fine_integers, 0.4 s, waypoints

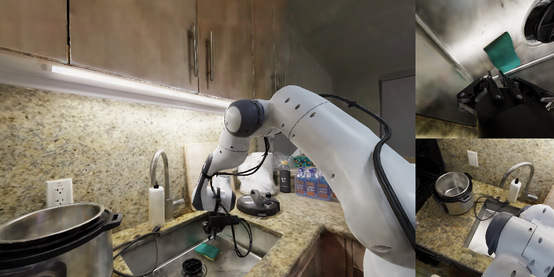R 634 -216 51, 28 -6 -96, 46 89 8, 22. Camera 35 401 541, 70 -71 1, -71 -70 -3
63370,-21627,5092,6875,27656,118,2226

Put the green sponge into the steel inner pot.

62174,-19250,3638,2210,30248,11,5632
